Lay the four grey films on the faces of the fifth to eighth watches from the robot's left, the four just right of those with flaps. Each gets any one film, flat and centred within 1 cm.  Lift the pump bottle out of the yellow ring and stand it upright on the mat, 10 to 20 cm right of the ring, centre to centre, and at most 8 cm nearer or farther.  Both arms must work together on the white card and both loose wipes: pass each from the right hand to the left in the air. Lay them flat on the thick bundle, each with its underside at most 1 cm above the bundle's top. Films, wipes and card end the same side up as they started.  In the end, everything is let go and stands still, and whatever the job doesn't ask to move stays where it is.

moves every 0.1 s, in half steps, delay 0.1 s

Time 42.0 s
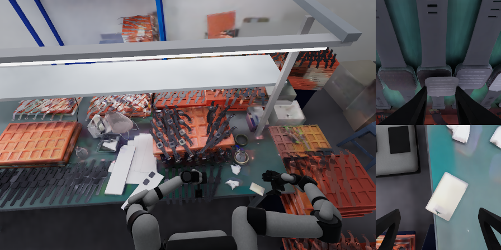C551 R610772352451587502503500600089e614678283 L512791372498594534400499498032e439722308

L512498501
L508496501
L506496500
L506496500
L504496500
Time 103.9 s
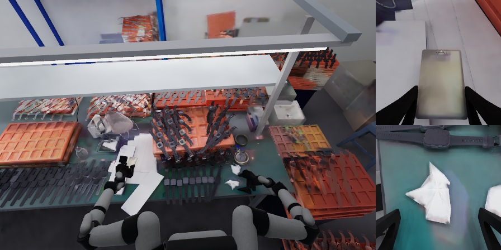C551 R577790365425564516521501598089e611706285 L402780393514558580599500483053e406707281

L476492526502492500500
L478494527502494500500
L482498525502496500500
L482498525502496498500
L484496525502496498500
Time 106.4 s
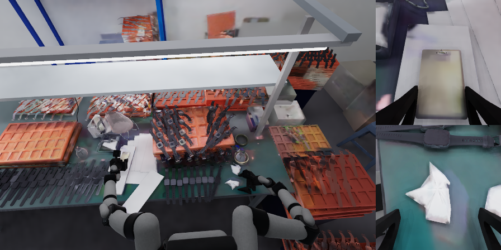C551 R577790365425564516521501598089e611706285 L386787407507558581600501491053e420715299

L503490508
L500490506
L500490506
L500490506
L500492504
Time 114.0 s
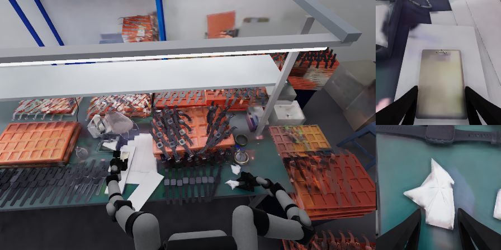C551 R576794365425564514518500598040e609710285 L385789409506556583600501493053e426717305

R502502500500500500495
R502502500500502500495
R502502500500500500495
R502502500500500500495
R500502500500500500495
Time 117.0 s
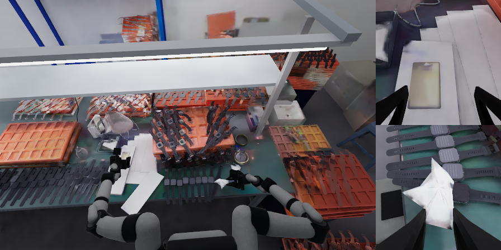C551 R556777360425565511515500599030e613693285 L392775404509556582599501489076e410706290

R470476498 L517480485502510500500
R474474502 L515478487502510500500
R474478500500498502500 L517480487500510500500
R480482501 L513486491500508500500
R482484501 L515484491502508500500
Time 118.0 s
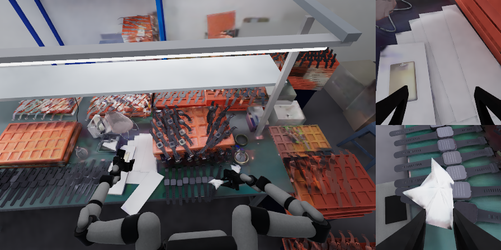C551 R546773359425565509513501599030e613691285 L402769398522556580596501473076e405699283

R478488502 L521482487502510500500
R482488503 L515484491502508498500
R482490501502496502500 L517488491502508498506
R480492501 L521490489502510500506
R476490500 L529492486500512500500
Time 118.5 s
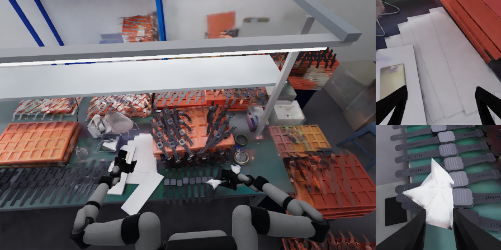C551 R543773358425565509512500599030e613692285 L407766395528556578594501465079e403695281

R474488500 L527494486500512500500
R476488502 L525492486502512500500e493496485
R476488502 L525490486502512500500e493496485
R478490500502496502500 L523494484502512500500
R482490501 L513492491502508500500
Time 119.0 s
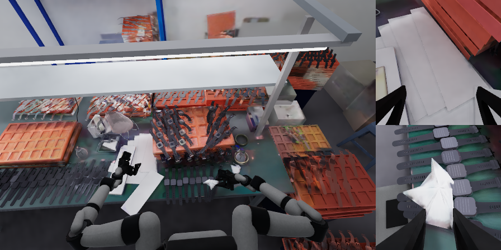C551 R539772358424565508511500599030e612694286 L415766391536556575590499457081e402694278

R482490501 L515492493502508500500
R478492500 L523494488502510500500
R476492498 L529496484502512500500
R474490500 L527498484500514500500
R476490502 L525498484500514500500
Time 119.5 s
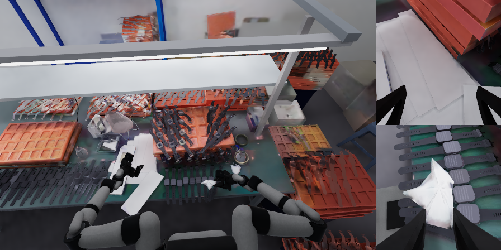C551 R535772357424565507510501599030e612695286 L420765388542555572587499450081e402692277

R476490502502496502500 L525496486502512500500
R476492500 L527498486502512500500
R482492501 L521498489502508500500
R480492501 L521498487502508500505
R480492501 L523496486502510502505
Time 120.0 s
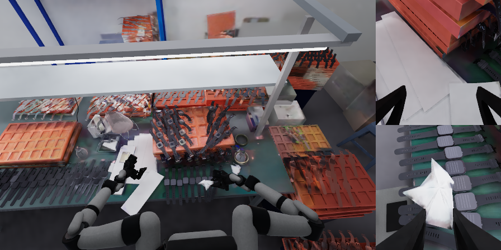C551 R532772357424565507510501600030e611697287 L426765384548555568582499443081e401691276

R474490498 L525498484500512502500
R476490500 L525496484500514500500
R476490502502496502500 L527496486502514500500
R476490502 L527496486502512500500
R476490500 L529496484502512500500
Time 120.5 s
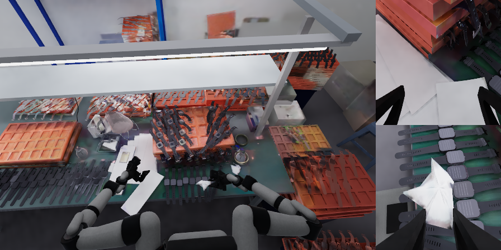C551 R528772357424565506509500600030e611699288 L432765381554555564577500436084e401690275

R480492499 L519496489502510500500
R480492499 L517496489502510500500
R478492500 L523498486500510500500
R476490500 L529498482500512500500
R476488502502496502500 L529498482500512500500
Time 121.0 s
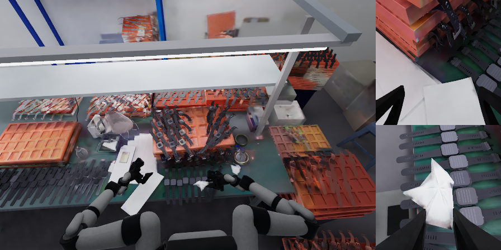C551 R524772356424565505508501600030e610701288 L437765377559555559571500430084e401689274

R476490502 L525496484502512500500
R476490500 L527496486502512500500
R476492498 L527496484502512500500
R482490499 L521498487502510498500
R482490501 L519496489502510500505
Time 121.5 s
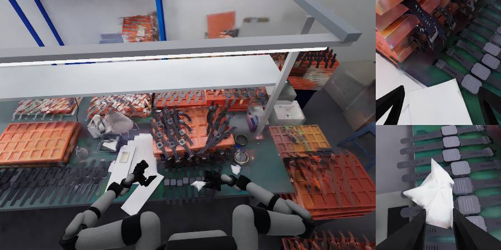C551 R520772356424565505507501600030e609704290 L444765373564555554565500424084e401689274

R480492501 L523498486500512500505
R474490500502496502500 L529498482500514500500
R474490500 L527496484502512500500
R476490500 L527494486502512500500
R476490498 L527496484502512500500
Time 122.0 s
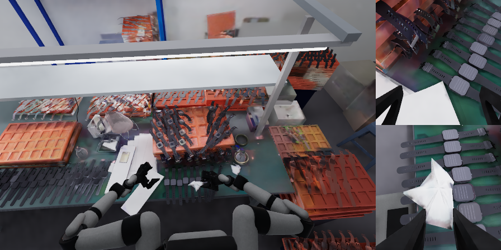C551 R516772356424565504506501600030e607706290 L450765370568555548558500419088e401689274

R476490498 L527496484500512500500
R480490503 L521494489500510500500
R482490503 L519496491502510500500
R480490501502496502500 L523496488502512500500
R476490500 L529496484502512498500
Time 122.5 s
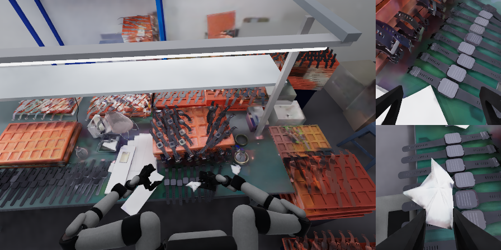C551 R513772355424565504506501600030e606708291 L454766366571555543552499414088e401689274

R476490500e491498513 L531494484502512498500
R478492500e491498513 L531494484502514500500
R481492507 L531494484502514500500
R482492505 L531494486502512498500
R486494505 L523494492502510498500
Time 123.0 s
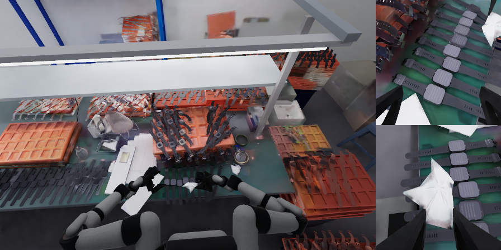C551 R508771354424564502504501600030e604709293 L461766362575555536543500410088e401689274

R484494503 L523494490500510500500
R482494503502498500500 L527494488502512500500
R480494503 L531494486502514500500
R480492503 L531494486502512498500
R480494503 L531494486502512498500
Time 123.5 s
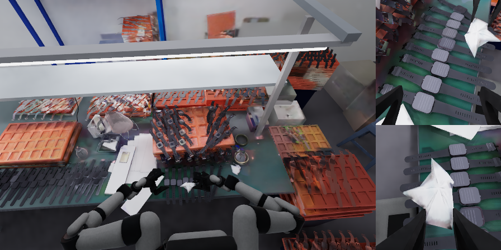C551 R504771354424565502504501600030e603711295 L467766359578555530536500407088e401690274

R480494503 L529494486502514500500
R480492503 L527494486502512500500
R486494503 L523494492502510500500
R486494503 L521494493500508500500
R486494501 L521494491
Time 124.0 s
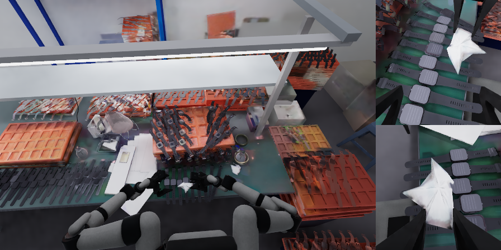C551 R500771354424565502503501600030e601713296 L472766355580555523528499404088e402691275

R486494501500498502500 L521494491502506500500
R488494503 L517496493
R488496503 L514496495
R490496501 L514494495502504500500
R490496501e495494510 L512494497
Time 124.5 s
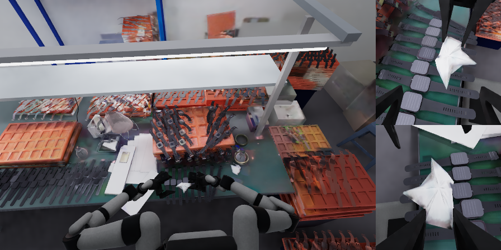C551 R498771354423564502503501600030e600715297 L477765352581554520525499403088e402692275

R492496503 L510496499
R492492505 L512496497
R490492505 L512496499502502500500
R490492503 L512496499
R490494501 L510494499502504500500
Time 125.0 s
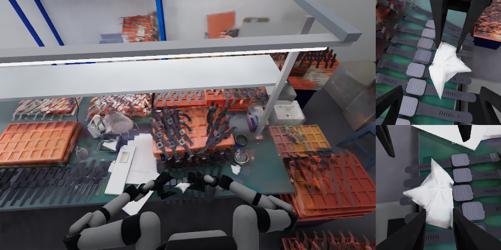C551 R497771353424565502503501600030e599714298 L479766351582554519524499403088e402692275

R492496501 L510494499
R492496501 L510494497
R492496503 L512494497
R492496503 L510496499504504500500
R492496501 L510496499
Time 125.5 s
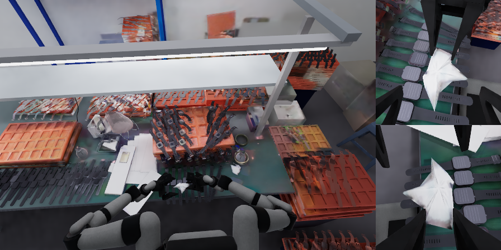C551 R495771353423564501503501600030e598715298 L481765350582554518522499402088e402692275

R494496504 L510494499
R496496504 L508494501
R496494504 L504496504
R498496504 L502496502
R498496504 L502496502
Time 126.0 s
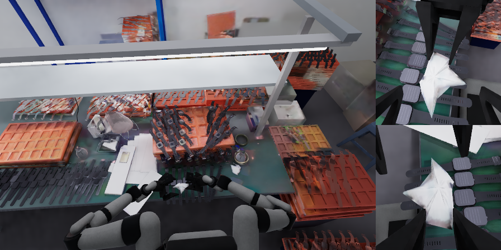C551 R494771353423564501503501600030e598716298 L482765349582554517521499402088e402693275

R498496504 L502498502
L502498502
L502498502
L502496502
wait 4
L516508505
L528516506500498500500
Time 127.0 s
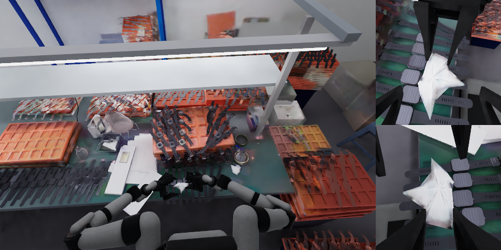C551 R494771354423564502503501600030e598715299 L483765350582554518521500402088e402693275

L532518504
L516516499
L508520497
L502526498
L502528496
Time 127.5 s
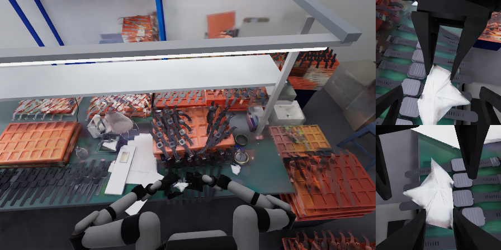C551 R494771354423564502503501600030e598715299 L488767351582553519521502402088e403698278

L504524496
L502520496
L500520496
L500520496
L500522496496498502500
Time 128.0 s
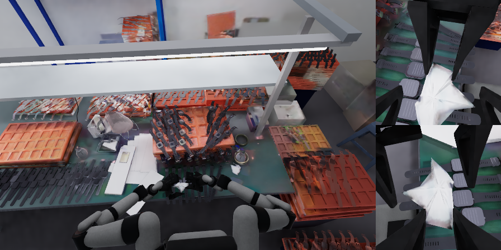C551 R494771354423564502503501600030e598715299 L490770352582553519521502402088e404700278

L500518494
L498514494496498500495
L496512496498498500495
L496512496498498500495
L498510496498498502495
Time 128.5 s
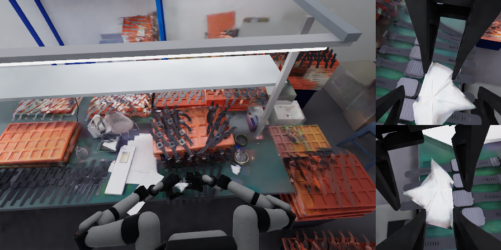C551 R494771354423564502503501600030e598715299 L490771352582554519522501402084e405702278

L498508496498500502495
L498506496498500500495
L498504498498500500495
L500504498498500500495
L500500500500500500495
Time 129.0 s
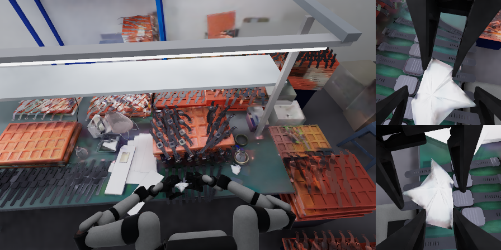C551 R494771354423564502503501600030e598715299 L490772351582554519523500403075e405702278

L500500498500500500495
L500500500500500500495
L500500498500500500495
L500500500500500500495
hold
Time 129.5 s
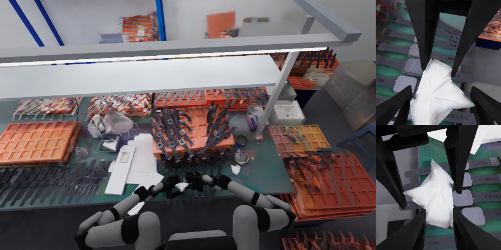C551 R494771354424564502503501600030e598715299 L490773351582554519522500403066e405702278

hold
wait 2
L500498500500500500495
L500498500500500500495
L500500500500500500495
L500500500500500500495
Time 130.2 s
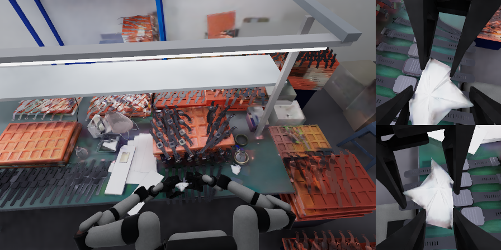C551 R494771354424564502503500600030e598715299 L490773351582554519522500403064e405702278

L500498500500500500495
L500500500500500500508
hold
hold
hold
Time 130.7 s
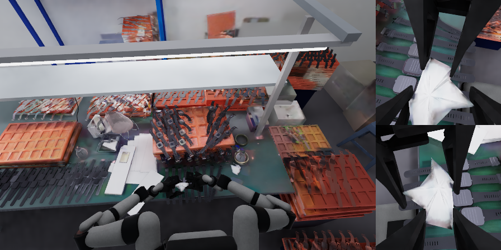C551 R494771354424564502503500600030e598715299 L490773351582554519522500403064e405702278

R500500498500500500524
R500500498500500500524
R500502498500500500514
hold
hold
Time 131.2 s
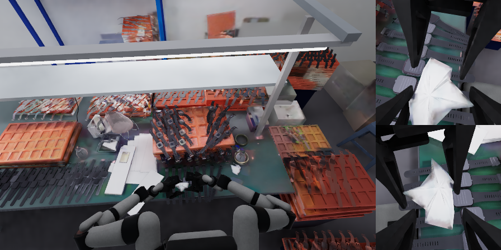C551 R494771354424564502503500600053e598715299 L490773351582554519522500403064e405702278

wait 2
R508490501
R514480501
R520478499
R518482505
R520492507 L490500501
R526500508 L482500503
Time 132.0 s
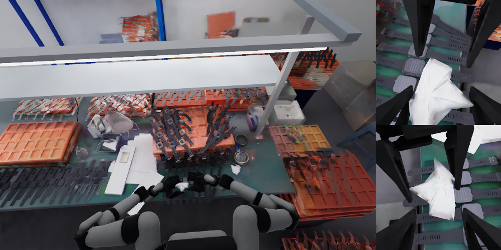C551 R497768353423564502503501600053e600712298 L490773351582554519522500403064e405702278

R534502508 L476500502
R536506506 L472500506
R536508504 L474500504
R536510504 L474500504
R536512504 L474500504
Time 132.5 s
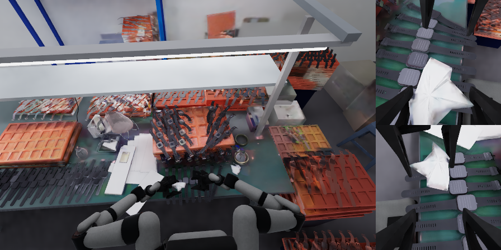C551 R503767354423564502502499600053e603708296 L485773352582554519522501402064e404700277

R534510506 L476500504
R534510504498500498512 L478500502500498500500
R536508506498500498512 L478500502500496500500
R538510507498502500506 L476502502500494500500
R538510507 L476502504500492500500
